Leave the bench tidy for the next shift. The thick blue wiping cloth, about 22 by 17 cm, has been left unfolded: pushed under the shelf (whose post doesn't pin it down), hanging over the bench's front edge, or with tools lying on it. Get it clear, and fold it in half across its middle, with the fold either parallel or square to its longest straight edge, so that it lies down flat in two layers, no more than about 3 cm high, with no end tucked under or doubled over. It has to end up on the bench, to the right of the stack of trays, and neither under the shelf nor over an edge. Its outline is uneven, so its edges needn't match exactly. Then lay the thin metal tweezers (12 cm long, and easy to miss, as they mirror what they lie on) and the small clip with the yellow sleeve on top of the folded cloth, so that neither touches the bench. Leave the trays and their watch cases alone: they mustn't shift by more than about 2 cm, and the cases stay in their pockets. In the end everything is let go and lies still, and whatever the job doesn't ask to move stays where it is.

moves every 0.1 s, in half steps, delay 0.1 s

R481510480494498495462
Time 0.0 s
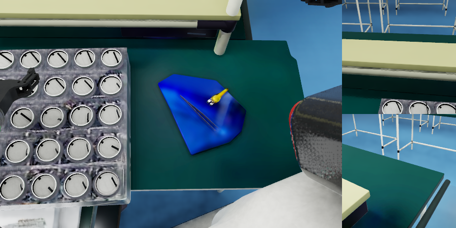C567 R583631384451557566580499560062e616620293 L429630325488558581599502514062e470619236

R461520461486498488463
R450522453485496486476
R452522452485496486494e500496513
R454522453484496488500e507492517
R461520456486496484500
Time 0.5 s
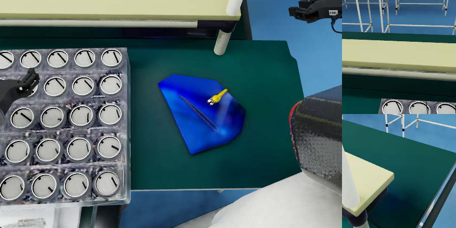C567 R573636374456570557579500561025e614619295 L429630325488558581599502514062e470619236

R459520457486498484500
R454518457486496487500
R453520455486496487500e496484536
R452520452485496486500e497480543
R462518459487494485500
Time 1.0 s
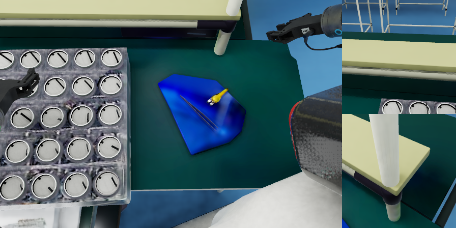C567 R561642361465582545578499563025e610617303 L429630325488558581599502514062e470619236

R458518459486496487500
R451520454485496486500
R451520454484496488500e467476540
R451520454484496488500e472472540
R457518456486494484500
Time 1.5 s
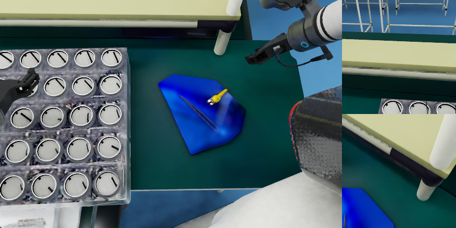C567 R549648348476592530576499565025e599612312 L429630325488558581599502514062e470619236

R453516455486494487500
R450518451486496488500
R450520451485496486500e454472522
R450520451485494486500e461466525
R456516458486494488500
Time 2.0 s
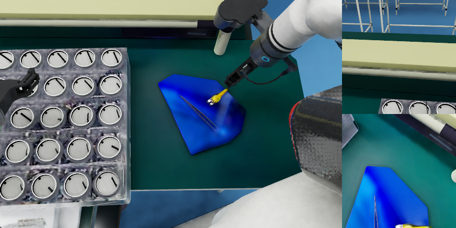C567 R538654337486598516574499567025e588607316 L429630325488558581599502514062e470619236

R459516462487496489500
R459514460488496492500
R467510468490498493500e472472515
R480504481495498496500e493472523
R488502492497498496500
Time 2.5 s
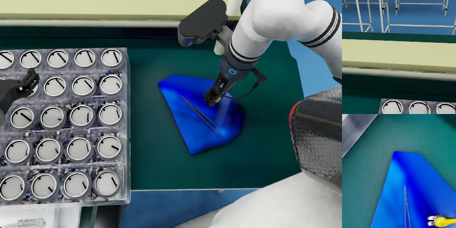C567 R529658328495600506572500569025e578601318 L429630325488558581599502514062e470619236

R487506489495500496500
R485506486495498497500
R485504486e494474517
R488504488497498496500e496470522
R491500496
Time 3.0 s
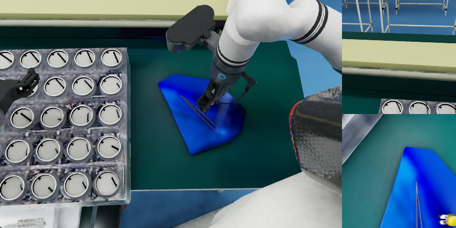C567 R526659324498600502571500570025e576596321 L429630325488558581599502514062e470619236

R489500495498500499500
R489504490496500498500
R491502491e497474516
R495500493e501476516
R501496507
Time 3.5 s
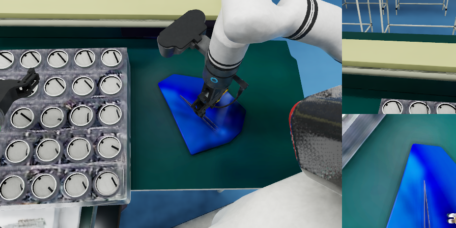C567 R524660322500600500571500570025e574593323 L429630325488558581599502514062e470619236

R500498504
hold
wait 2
R488522512
R480540519500498500500
R485534513
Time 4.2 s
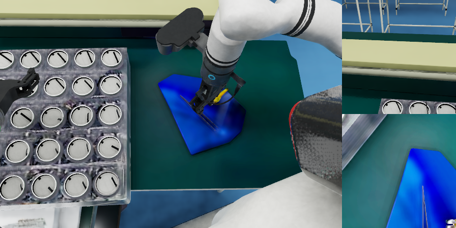C567 R523662325500600500571500570025e574591324 L429630325488558581599502514062e470619236

R488528507
R489528508e492490503
R491526505e494488504
R492518507
R496512505
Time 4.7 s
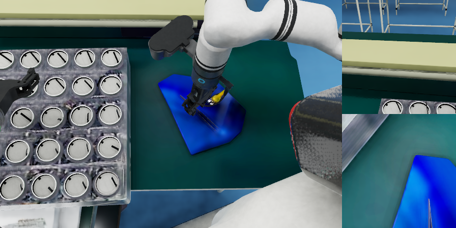C567 R520670327499600500571500570025e572591323 L429630325488558581599502514062e470619236

R498512499
R499514497
R501516498e500492504
R502516496e499490506
R501508503
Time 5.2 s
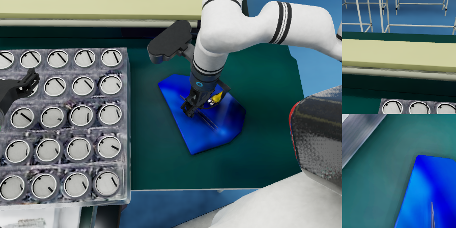C567 R520673327500600500571500571025e572590323 L429630325488558581599502514062e470619236

R501504503500500500489
R502504501498500499489
R500504500498500499488
R498504499500500500493
R499504497500498500494
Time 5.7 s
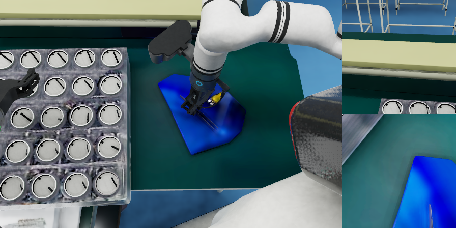C567 R520674328500600500571500570010e572590324 L429630325488558581599502514062e470619236

R500502496e500492504
Re500490504
hold
hold
hold
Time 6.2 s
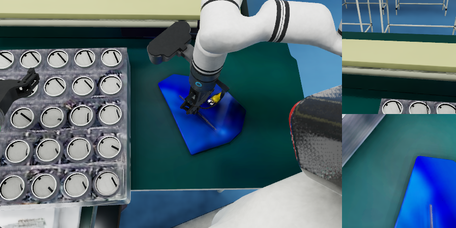C567 R520674328500600500571500571005e572589324 L429630325488558581599502514062e470619236

hold
hold
hold
hold
R504476502500502500500 L530504502495508502476
R510452503 L560508505487516505476
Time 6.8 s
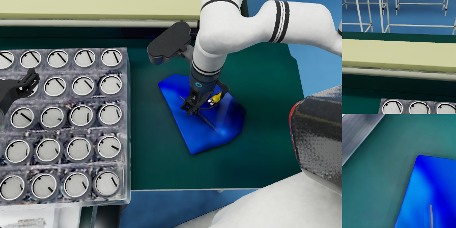C567 R520673327500600499571501571005e573589325 L432631325489559580599502512053e469619236

R529460514502510501500 L573508507484520505485
R547482518503518499500 L569506505486518506500
R558494522501520498500 L566506506486518506500e481490506
R560498523500518500500 L568508507487518505500e478488509
R564500525501520498500 L564506502486518506500
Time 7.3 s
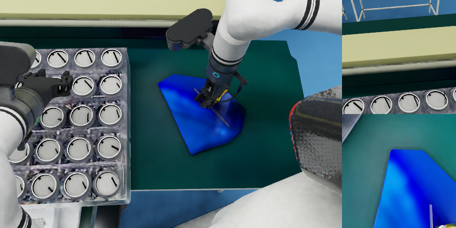C567 R530667329499600499579501562005e583588329 L451633327500569572600507494038e467618240

R564502525501522498500 L565506503486518506500
R563502522500520500500 L566506506486518506500
R565502523501522498500 L568510507486518506500
R565502523501522498500 L565510508486520506500e482482531
R563502522502520501500 L568512507487520505500e480480528
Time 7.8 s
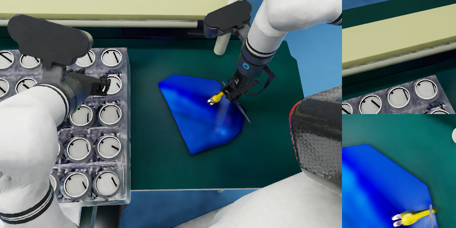C567 R544668333500600499588501548005e596591330 L468636328507578562597509477038e465615248

R566504524503522499500 L563514504488518507500
R566504524501522498500 L564516505486518506500
R565502521501520498500 L566518506487518505500
R565502518501520498500 L568520507487518505500e495478538
R565504518500522500500e554512482 L568522507487518505500e492474539
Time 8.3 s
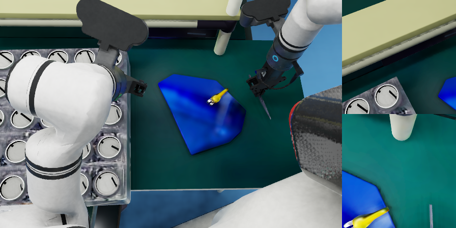C567 R561668338500600500595500530005e612592328 L488642328513587548591509459038e465611259

R562506519500520500500e550512480 L560518509488518505500
R560508518501518498500 L565522508487518505500
R556506518501518498500 L568524507487518505500
R546510516501516498500 L568526507487516505500e513476542
R535516510501512498500 L568526507487516505500e511472541
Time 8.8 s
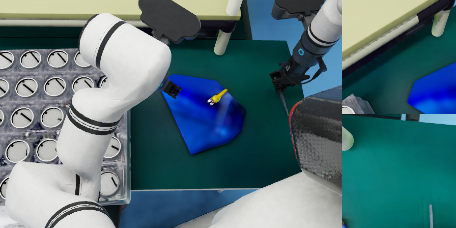C567 R575670341500600499599500514005e623594324 L505649330516593534582507444038e469606269

R529518510502510501500 L563524508489518504500
R520522510 L566526506489518504500
R510522507 L565524503489518504500
R503518504 L555520505490514502500e524474534
R500514500 L545516504492512503500e513472529
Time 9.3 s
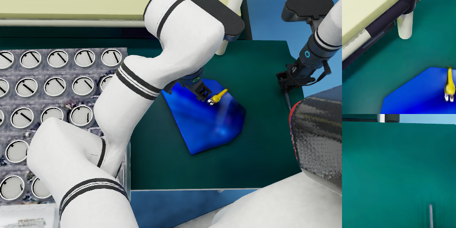C567 R578675343499600500600501510005e626595322 L518655331516596523574504433038e475601278

R502508501 L522504504497506501500
R502504501 L519504503497504501500
L520510501495506502500
L524508501496508500500e505480516
L520506501e499480515
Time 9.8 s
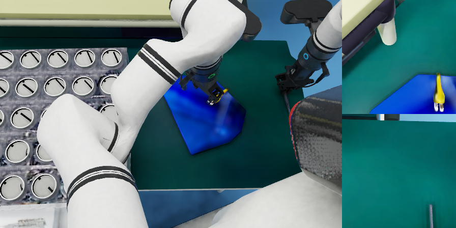C567 R578676343499600500600501510005e626596321 L525658331516597517569501428038e478597283

L511502505499502502500
L512504503
L515506501497504501500
L515506501e504484511
L513504500498504499500e497482510
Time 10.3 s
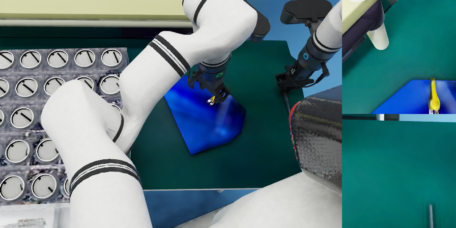C567 R578676343499600500600500510005e626596321 L529660331515598514567500426038e479594285

L504498502
L499500502
hold
hold
R500500500500500500512 L511522510
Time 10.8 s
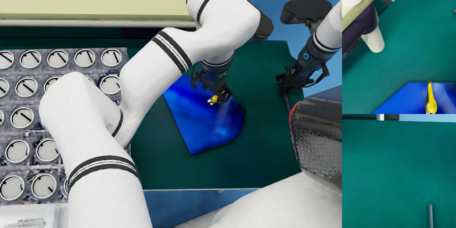C567 R578676343499600500600500510005e626596321 L529660332516598514566500425038e480593286

R500500500500500500512 L522546520
R500500500500500500508 L525552517
L521548512
L513528506e506492505
R500486500 L506522501e496488507
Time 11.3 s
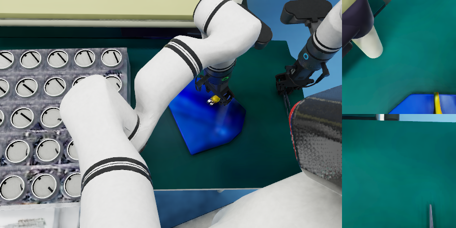C567 R578676343499600500600500510016e626596321 L533670335516598514566500425038e484594286

R500472500 L500522504
R501466503 L496516503500498500488
R501472503 L502506501500500500488
R501476503 L502504501500500500492
R501486503 Le494486508
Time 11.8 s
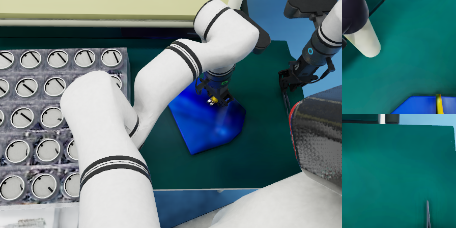C567 R578670342499600500600501510016e626594323 L533674336516598514567500425027e483593287

R501488503 L501502498500500500491e493482510
R501484503 L500496504500500500492
R501482503 L498498504500500500495
R501484503 L499500502
R499484502 L500502500
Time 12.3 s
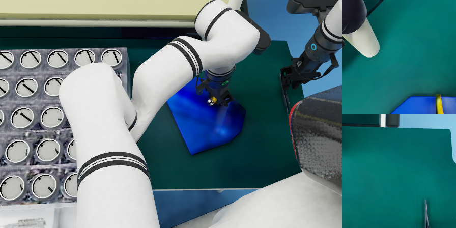C567 R578667343499600500600501510016e627592323 L534674335515598513566500425018e483591288

R499488502
R501494503 L500500500500500500491e495486506
R501496503 L500500500500500500491e495486506
R501496503 L499498502500500500492
L499500502500500500492
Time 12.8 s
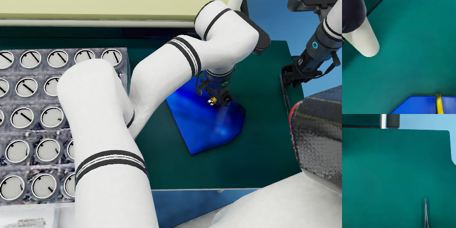C567 R578666343499600500600501510016e626592324 L534674335516598514567500425017e482590288

L500502500500500500492
hold
hold
hold
hold
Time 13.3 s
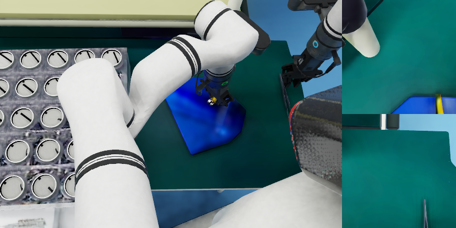C567 R578666343500600500600500510016e626591324 L534674335516598514566500425017e482589288

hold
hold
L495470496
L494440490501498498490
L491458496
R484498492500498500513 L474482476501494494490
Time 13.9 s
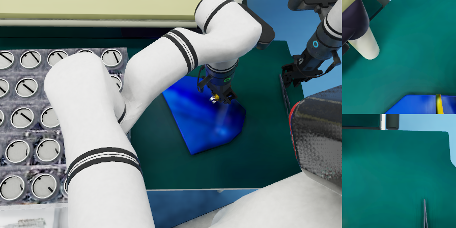C567 R578666343500600500600500510016e626591324 L534667334517598514567499426014e478588288

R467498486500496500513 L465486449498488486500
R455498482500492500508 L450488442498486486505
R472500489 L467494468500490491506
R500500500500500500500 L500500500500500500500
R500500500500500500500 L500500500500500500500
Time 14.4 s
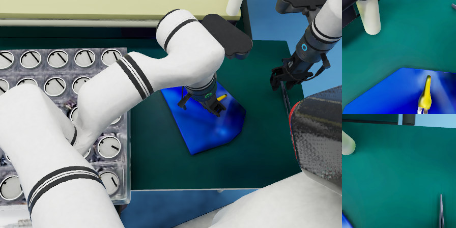C567 R572665341500600500599500512029e621592326 L527664325525596515572493431008e465591280

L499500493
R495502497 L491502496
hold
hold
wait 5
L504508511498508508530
